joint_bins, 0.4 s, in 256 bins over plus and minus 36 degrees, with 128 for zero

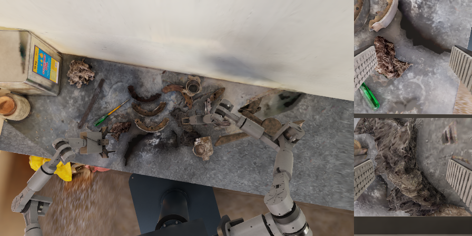R joints -70 70 64 -95 48 76 54, 423 -225 82, 12 26 -96, -18 -94 -28, 78. L joints 43 75 -52 -87 -70 82 45, 415 189 180, -9 -41 -91, -98 22 0, 78. Camera 318 -123 1488, 10 -2 -99, -26 -97 -1

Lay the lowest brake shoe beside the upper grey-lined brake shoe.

145 113 107 132 87 146 163 255 128 128 128 128 128 128 128 255
